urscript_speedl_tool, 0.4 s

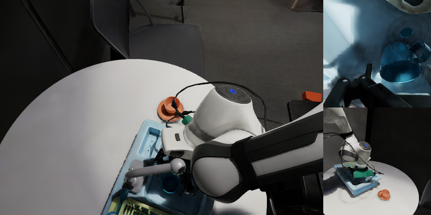R 26 646 78, -32 87 -37, 75 0 -66, 75. Camera 721, 0 89 45, 100 0 0

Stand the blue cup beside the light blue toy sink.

speedl(in_tool([0.002, -0.001, -0.001, 0.00, 0.00, 0.00]), a=5)
rq_move(41)
